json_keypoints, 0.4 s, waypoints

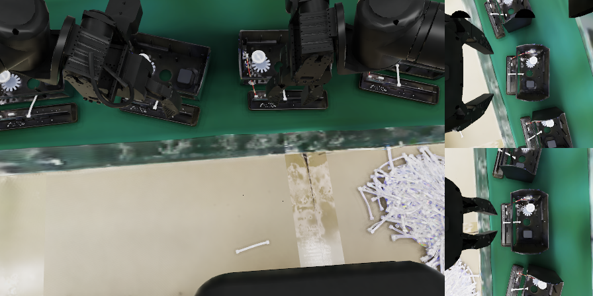R 429 -119 73, -1 0 -100, -7 -100 0, 48. L 419 178 100, -1 0 -100, -29 -96 0, 108. Camera 149 43 778, 25 -2 -97, -8 -100 0
{"right": {"points": [429.9, -119.4, 192.8, 431.3, -85.3, 72.8, 426.9, -153.4, 72.8]}, "left": {"points": [419.5, 178.5, 219.8, 400.3, 117.1, 100.1, 437.5, 239.4, 99.6]}}

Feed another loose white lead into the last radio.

{"right": {"points": [412.0, -117.5, 219.9, 416.6, -53.2, 100.2, 409.0, -180.8, 99.6]}, "left": {"points": [419.4, 178.5, 219.8, 400.2, 117.1, 100.1, 437.4, 239.4, 99.6]}}
